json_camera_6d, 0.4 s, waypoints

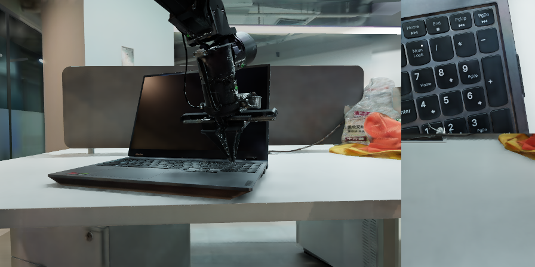R 300 -32 270, 6 18 98, 100 2 -6, 88. L 57 40 465, 20 91 36, 87 0 -49, 0. Camera 97, -1 -100 -2
{"right": {"position": [0.300, -0.032, 0.270], "rotation": [0.026, -0.983, 0.181, 0.998, 0.015, -0.060], "gripper": 0.088}, "left": {"position": [0.057, 0.040, 0.465], "rotation": [0.446, -0.413, 0.794, 0.871, -0.002, -0.491], "gripper": 0.000}}

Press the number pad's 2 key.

{"right": {"position": [0.300, -0.032, 0.270], "rotation": [0.026, -0.983, 0.181, 0.998, 0.015, -0.060], "gripper": 0.088}, "left": {"position": [0.056, 0.065, 0.461], "rotation": [0.443, -0.406, 0.799, 0.876, 0.005, -0.482], "gripper": 0.000}}
